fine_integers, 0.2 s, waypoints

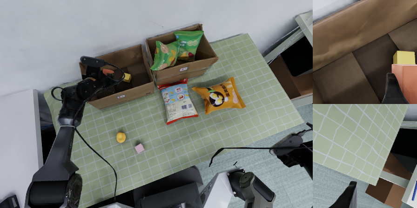R 139 -455 254, 49 -50 -71, 45 -56 70, 100. L 572 130 170, 59 -31 -75, -45 -89 1, 33. Camera 236 3 763, 25 -7 -97, -26 -97 0
13894,-45548,25418,22593,8239,4012,9952,57191,12950,16961,27101,-6491,10284,3335

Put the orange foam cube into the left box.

13881,-45515,25485,22555,8388,4053,10022,59804,12782,13057,27576,-6371,9774,2733
